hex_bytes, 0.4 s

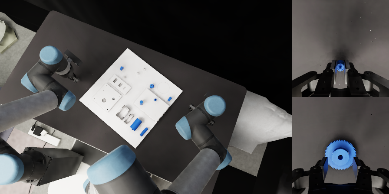R 253 1072 167, 0 100 0, 77 0 -64, 39. L -375 1100 376, 0 100 0, 77 0 -64, 12. Camera 1130, 0 97 24, 100 0 0

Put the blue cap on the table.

8008008008008008008988018057FC800800800FFF
